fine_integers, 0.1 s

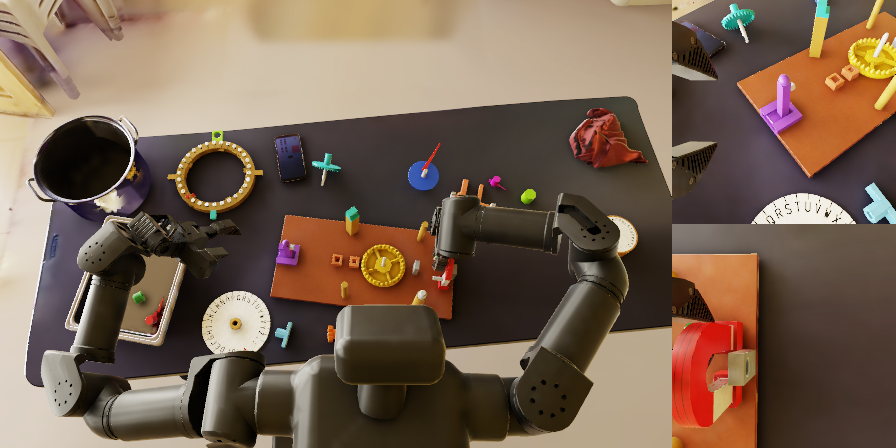R 396 -195 52, 0 1 -100, -99 12 1, 27. L 400 342 181, 34 -44 -83, -61 57 -55, 60. Camera -47 52 1351, 39 2 -92, 1 -100 -2
39595,-19542,5248,-20806,23499,158,2668,39953,34247,18146,-11138,26438,-8391,5976

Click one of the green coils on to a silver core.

39597,-19536,5241,-20817,23522,119,0,39973,34250,18157,-11139,26433,-8393,6046
